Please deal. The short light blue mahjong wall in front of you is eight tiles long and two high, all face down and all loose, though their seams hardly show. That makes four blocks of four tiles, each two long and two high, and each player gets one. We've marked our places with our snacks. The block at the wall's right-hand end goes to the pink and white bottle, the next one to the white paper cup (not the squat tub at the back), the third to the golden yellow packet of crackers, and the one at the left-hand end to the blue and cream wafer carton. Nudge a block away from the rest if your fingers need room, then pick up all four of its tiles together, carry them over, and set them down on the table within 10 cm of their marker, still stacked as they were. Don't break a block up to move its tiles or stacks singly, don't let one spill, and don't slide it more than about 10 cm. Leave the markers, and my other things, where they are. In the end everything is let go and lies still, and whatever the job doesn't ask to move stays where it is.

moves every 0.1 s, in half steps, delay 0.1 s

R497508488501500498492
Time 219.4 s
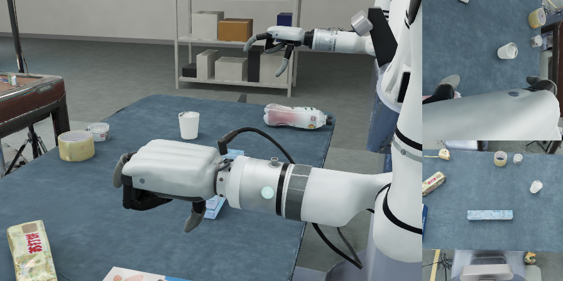C521 R538566573440578482420444523101e621501567 L482576383477575562414455523098e550507339

R491514476502498493491
R479532444502496487481
R473546420507496481486
R464562392505494476487
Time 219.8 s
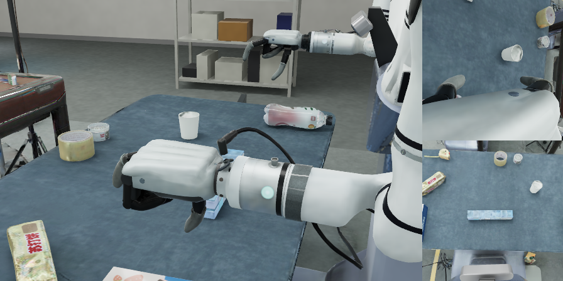C521 R535570566446583485416449520083e619503567 L482576383477575562414455523098e550507339

R459570381504492472494
R456570371502492472500
R455568374504492472500
R454570370504494472500
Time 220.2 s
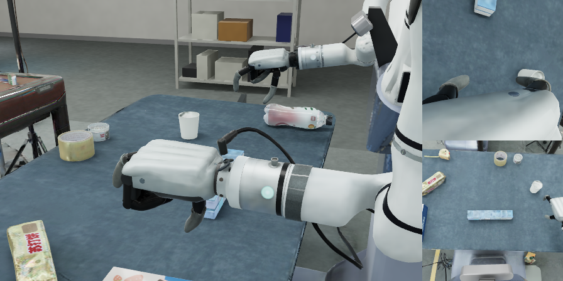C521 R527585543465593491407466512073e609513565 L482576383477575562414455523098e550507339

R454568370504494472500
R456558369504494472500
R457546373507494473500
R461528386505494476500
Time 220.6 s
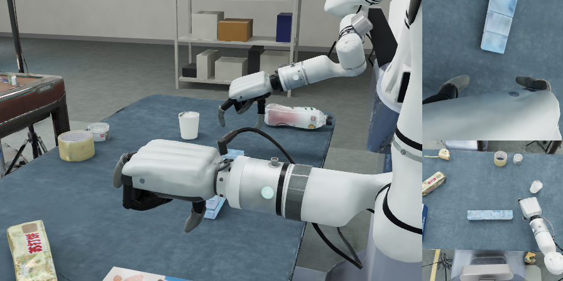C521 R518598518485599497401486505073e591529556 L482576383477575562414455523098e550507339

R465516402504496478500
R475504436502498485500
R487500456502500491500
R494500485
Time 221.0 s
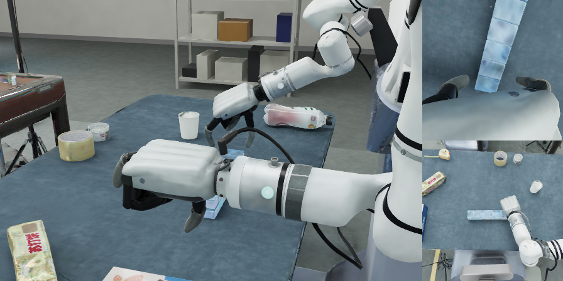C521 R512601501499600500400499502073e576536543 L482576383477575562414455523098e550507339

R498500492
hold
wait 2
R502514501
R505526503
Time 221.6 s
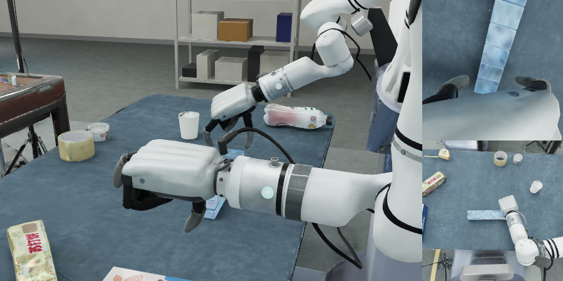C521 R512601500500600500400500502073e574536541 L482576383477575562414455523098e550507339

R509552502
R506570500
R506562500
R503542497
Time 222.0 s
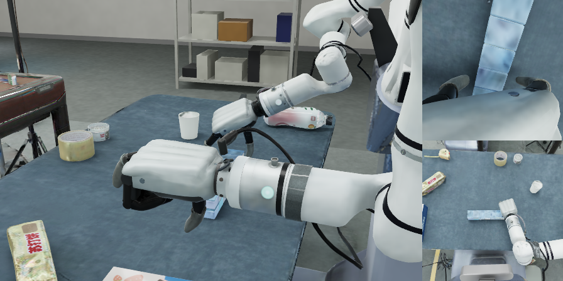C521 R512611501500600500400500503073e576539539 L482576383477575562414455523098e550507339

R501520498e491500492
R503512497e488494495
R500504500500500500469
R501502504500500500469
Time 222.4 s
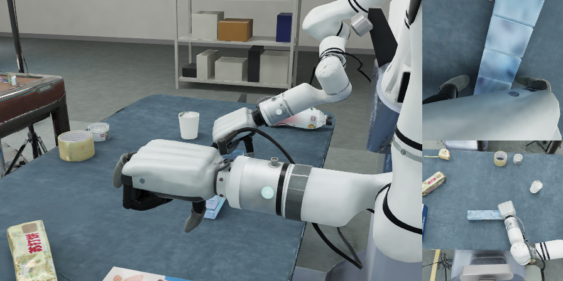C521 R513615500500600500400500502063e575540538 L482576383477575562414455523098e550507339

R501500502500500500490
hold
R502500506
R503500512e492488507
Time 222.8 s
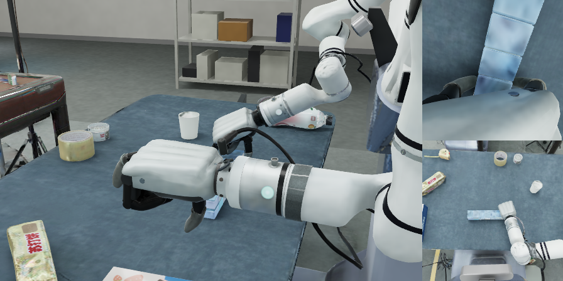C521 R513615500500600500400500503046e575539538 L482576383477575562414455523098e550507339

R507500525e497482518
R510500535
R512500540
R511500538
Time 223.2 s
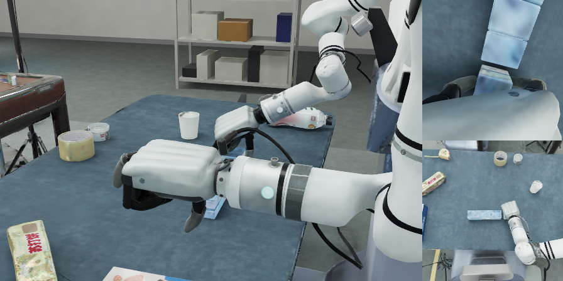C521 R514615505500600500400500503046e575537541 L482576383477575562414455523098e550507339

R508500529
R506500519
R504500507
R503500503
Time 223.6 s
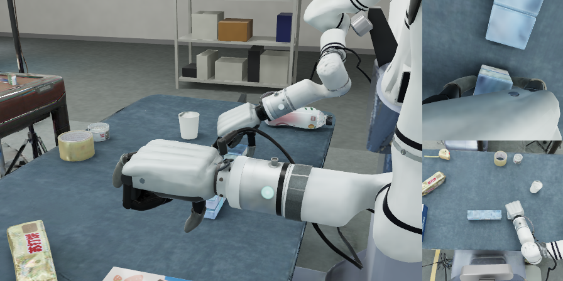C521 R515615510500600500400500503046e577535545 L482576383477575562414455523098e550507339

hold
hold
hold
R500500500500500500523
R500498500500500500523
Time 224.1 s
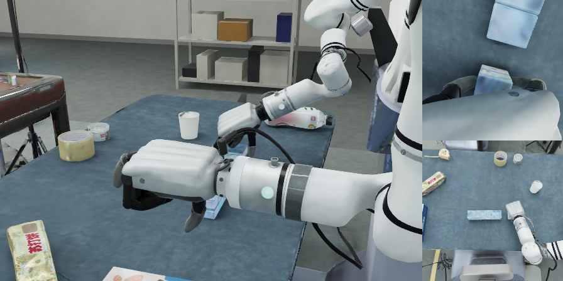C521 R516615510500600500400500503048e577535545 L482576383477575562414455523098e550507339

R500486500500500500513
R499474502500500500505
R499450502500498500500
R498432501502494501500
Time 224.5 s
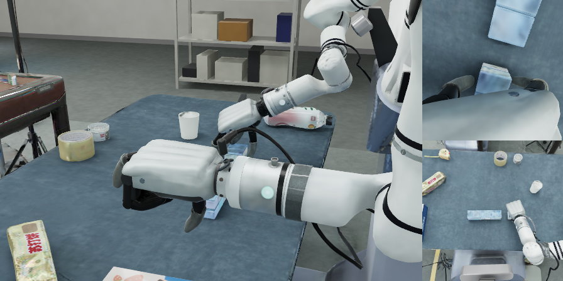C521 R516611510500600500400500502057e577532547 L482576383477575562414455523098e550507339

R496446501503482503506
R499470502503472503506
R504490505507460504516
R504498505510450505515
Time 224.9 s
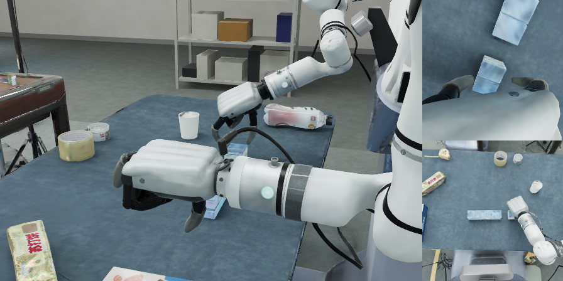C521 R515602511497600502401497487062e577523553 L482576383477575562414455523098e550507339

R507504508512446505516
R505504511512446505512
R505504509512446505508
R505504511514444506505
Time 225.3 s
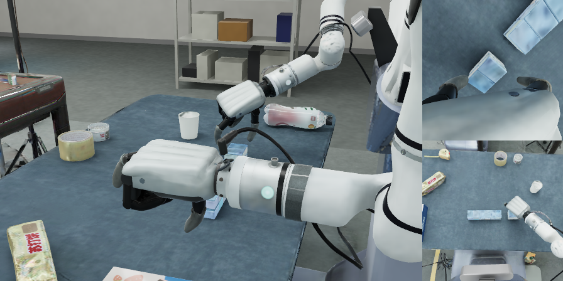C521 R516602511491599505412495452077e580512560 L482576383477575562414455523098e550507339

R505504511515444508500
R504504513515444508500
R501502510515444508500
R499500511515442510500
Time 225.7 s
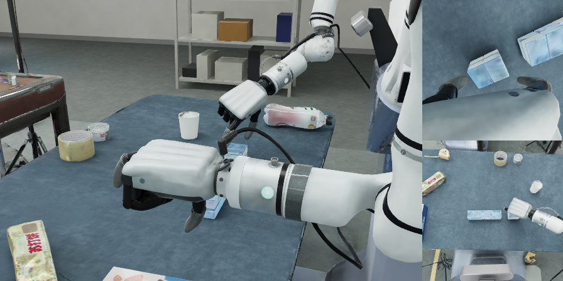C521 R517602512484599507437495423077e579505561 L482576383477575562414455523098e550507339

R500500506514448511500
R499502504511456509500
R501502498506470505500
R500500500503480503500
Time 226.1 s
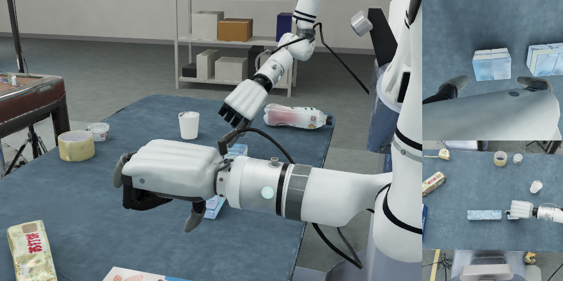C521 R517602514476597508466499406078e571502557 L482576383477575562414455523098e550507339

R501500498500490500500
hold
hold
hold
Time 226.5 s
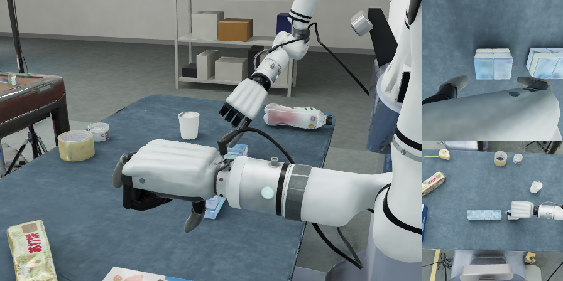C521 R517602514475597507472500404078e570503555 L482576383477575562414455523098e550507339

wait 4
R500512500
R500524500
R502548501
R502566501
R504558499
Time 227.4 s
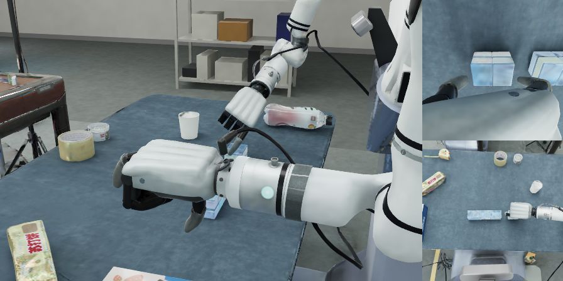C521 R516609514475597507472500404078e569509554 L482576383477575562414455523098e550507339

R504538499
R501518502
R502510501
R502504499501500502470
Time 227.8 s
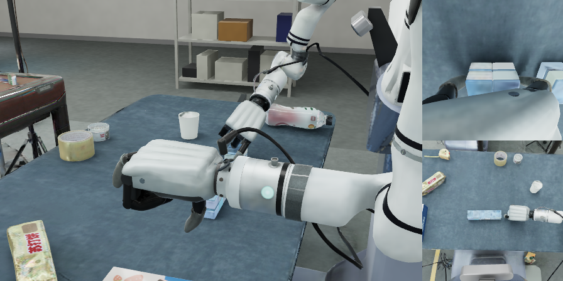C521 R517616514475597507472500404078e570517552 L482576383477575562414455523098e550507339

R502502499500500500470
R502500499500500500485
R500500500502500499492
R501488502500500500492
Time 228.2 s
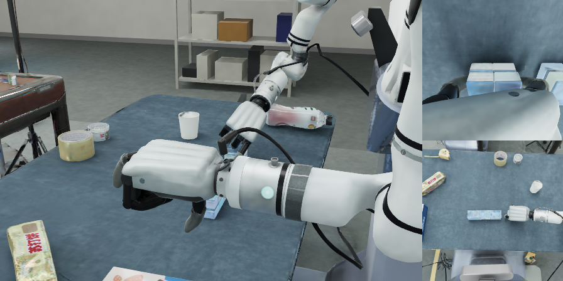C521 R517616514475597507472500404063e570517552 L482576383477575562414455523098e550507339

R499474502500500500492
R497446503
R496426501
R492436502
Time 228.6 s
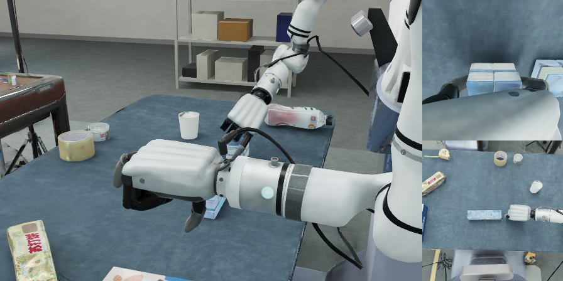C521 R518609514476597507473500404063e569511553 L482576383477575562414455523098e550507339

R494454502
R496478501
R496490501
R496496501
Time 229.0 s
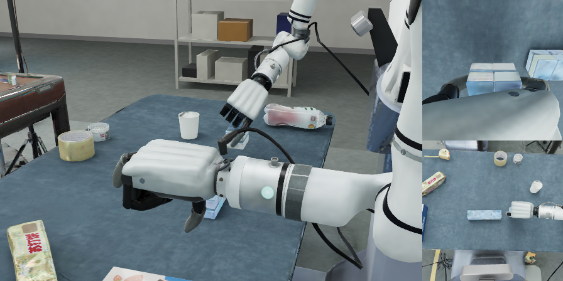C521 R517602514476597507472500404063e569502555 L482576383477575562414455523098e550507339

R496496501
R496496501
R496496501
R496496501
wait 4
R506500505500506500490
R512500511500512500490
R527502530499524498490
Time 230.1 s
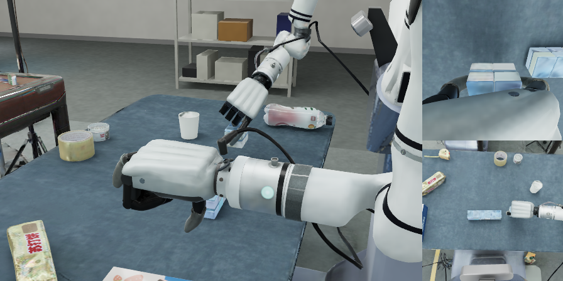C521 R517601514475596508470500405063e571502556 L482576383477575562414455523098e550507339

R537502541499534498490
R551504554499546498490
R559504560499554498490
R565504564498556494490
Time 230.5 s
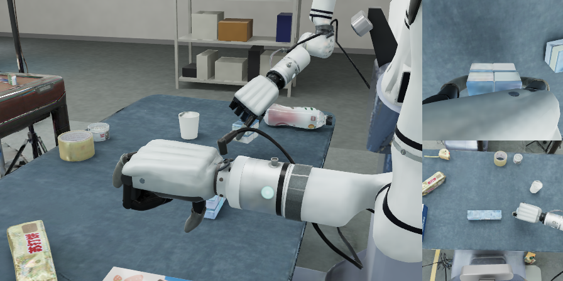C521 R525601523476596515447500415063e582500562 L482576383477575562414455523098e550507339

R564504561496556495490
R561502559498556499490
R561502559496556499490
R559502560496556499490
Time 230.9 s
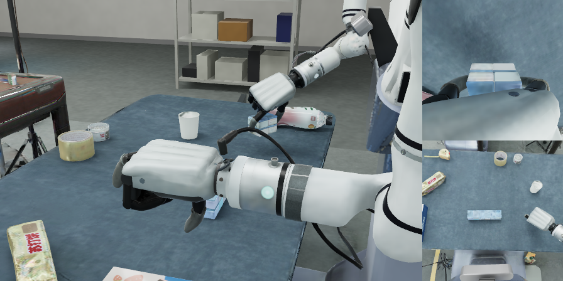C521 R537601537484596523418500442063e599502567 L482576383477575562414455523098e550507339

R559502558498554499490
R560502555496554499490
R558500556496554501490e569528488
R558508556498554501490e564534483
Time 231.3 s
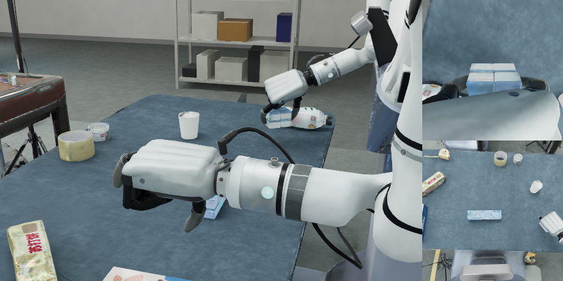C521 R549601550494596526403500477063e613507567 L482576383477575562414455523098e550507339

R555514553498554501490
R546532543496544501490
R537544533496534501490
R523552520500520500490
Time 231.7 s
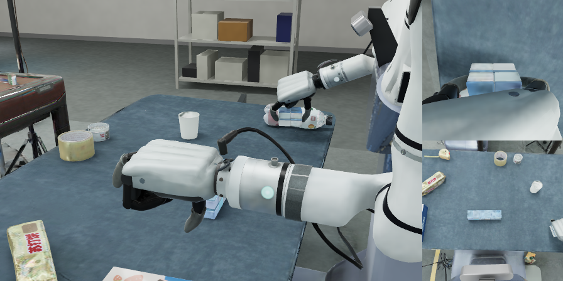C521 R559606561503597526401500511063e622515563 L482576383477575562414455523098e550507339

R510554507500510500490
R503540497
R501526496
R501514496
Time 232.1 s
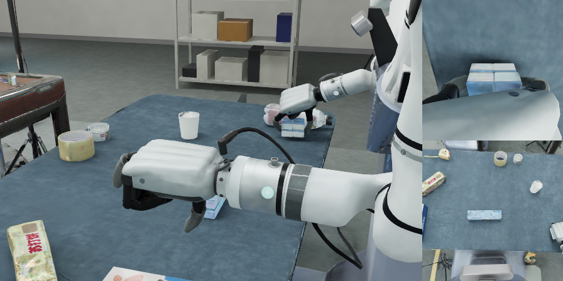C521 R561614563505596526402500518063e623522560 L482576383477575562414455523098e550507339

R500510494
R498506494
R500504494
R500502494
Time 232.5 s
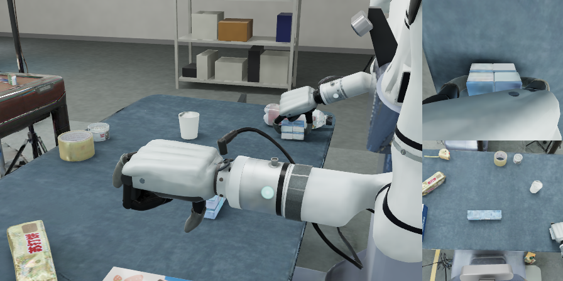C521 R561616563505596526402500518063e623524560 L482576383477575562414455523098e550507339

R500502494
R500502494
R501502496
R501502496
hold
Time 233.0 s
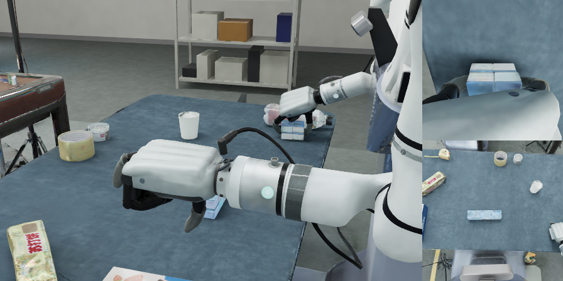C521 R561616563505596526402500518063e623524560 L482576383477575562414455523098e550507339

hold
hold
hold
R500500500500500500526
R500498500500500500526
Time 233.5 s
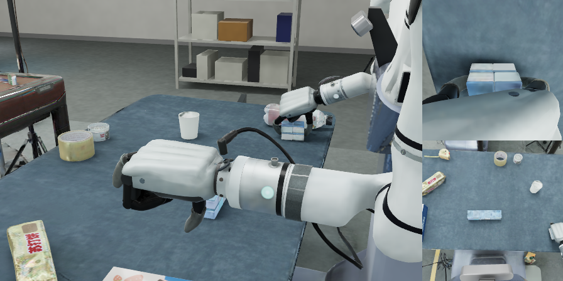C521 R561616562505597526402500518065e623524560 L482576383477575562414455523098e550507339

R500484500500500500516
R501472502500500500505
R498448499
R491430490498498501500
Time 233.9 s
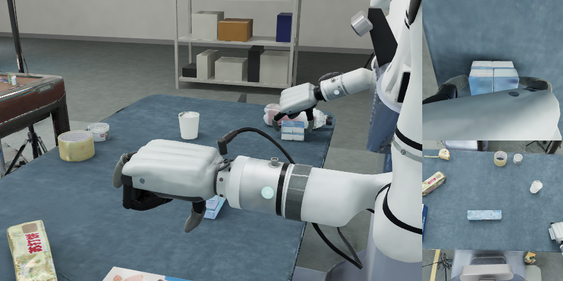C521 R561612562505597526401500517078e623521561 L482576383477575562414455523098e550507339

R470444463494494502500
R456468442494490500500
R438486410490486501494
R427496394488484501494
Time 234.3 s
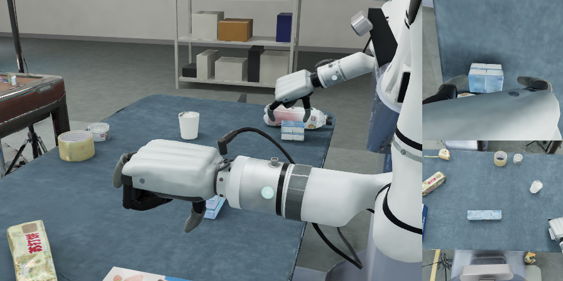C521 R555603553504597523401501511078e620518563 L482576383477575562414455523098e550507339

R423500385487482500493
R421498388487482500500
R421498386485482500500
R423500385487482500500
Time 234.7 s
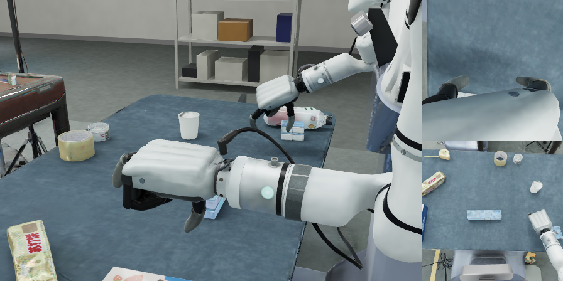C521 R539602530502599516400502498074e607527560 L482576383477575562414455523098e550507339

R423500385487482500500
R423500385487482500500
R423498385488482501500
R422498383487480500500e407510452
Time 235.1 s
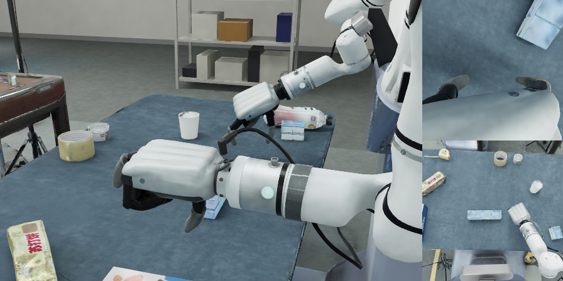C521 R524602508500600508401501485074e591534552 L482576383477575562414455523098e550507339

R430500395489482499500e416500454
R437498406490484501500
R458500435494490500500
R473500458496494499500
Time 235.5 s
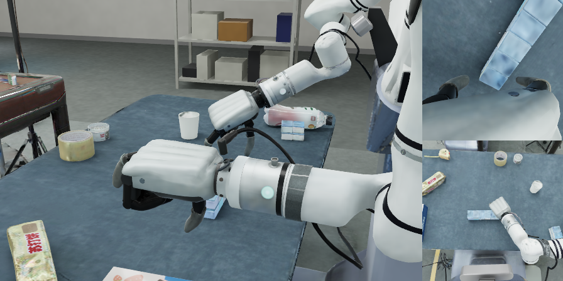C521 R510602488499600502403500474074e577535544 L482576383477575562414455523098e550507339

R488500481
R495500491
hold
hold
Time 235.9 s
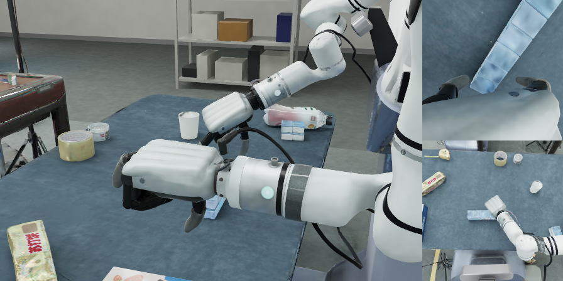C521 R508602485500600501404500472074e574536542 L482576383477575562414455523098e550507339

hold
hold
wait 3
R500510500500510500500
R500522500500520500500
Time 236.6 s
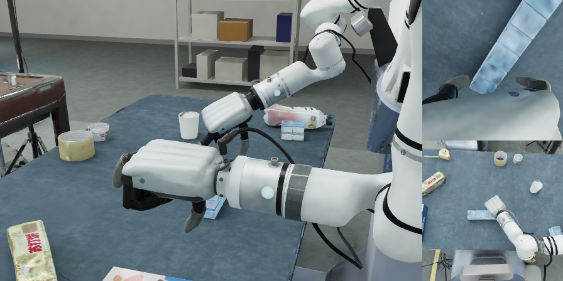C521 R508603484500600500404500473073e574537540 L482576383477575562414455523098e550507339

R502544499500534500500
R501560502500544500500
R504550501500534500500e486528431
R501532502500520500500e475502457
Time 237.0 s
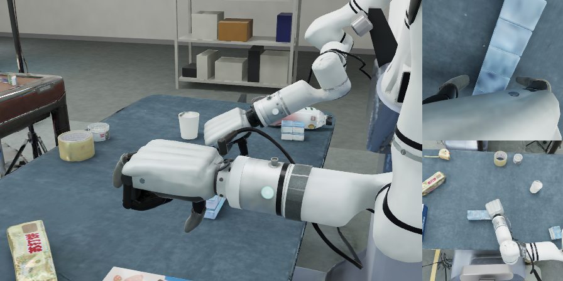C521 R508612484500600499400500497073e575545529 L482576383477575562414455523098e550507339

R499516504504506501500
R502510501
R501504502500500500469
R501502502500500500469e474482497
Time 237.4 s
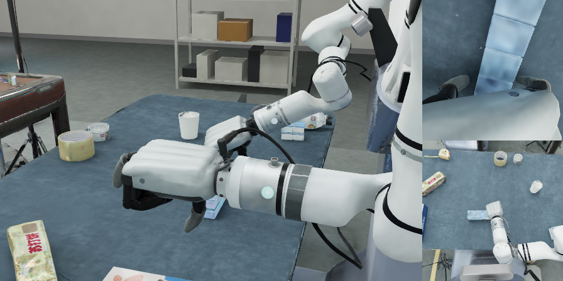C521 R508615484500600500400500502063e572545524 L482576383477575562414455523098e550507339

R501500502500500500490e470478496
R499500504
R501500510
R503500516
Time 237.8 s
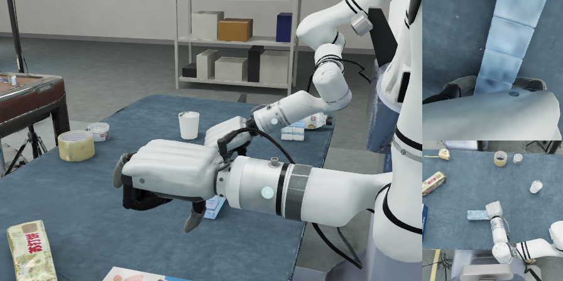C521 R508615484500600499400500502046e568543524 L482576383477575562414455523098e550507339

R506500527e484478515
R511500536e481474522
R511500545
R510500543
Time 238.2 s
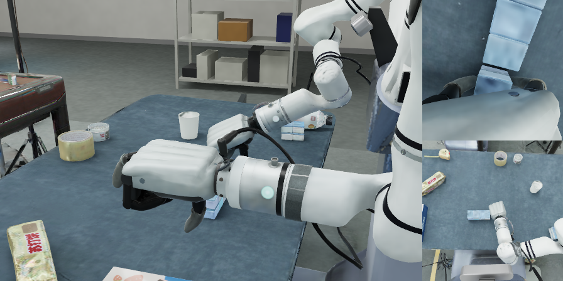C521 R510615488500600499400500502046e567540527 L482576383477575562414455523098e550507339

R508500533
R505500524
R503500512
R500500506e489490497
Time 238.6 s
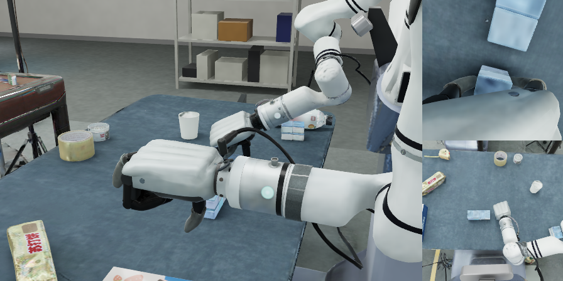C521 R511615494500600499400500502046e568539531 L482576383477575562414455523098e550507339

Re486490496
R501500504
R501500504
R499500504
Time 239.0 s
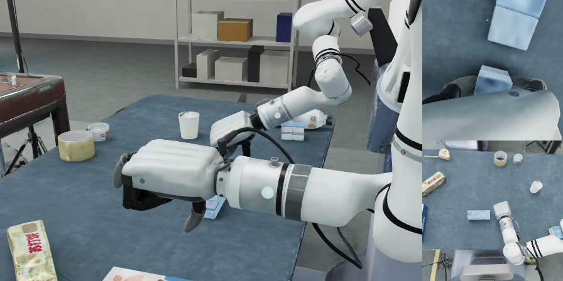C521 R511615494500600499400500502046e567538531 L482576383477575562414455523098e550507339

R499500504
hold
hold
hold
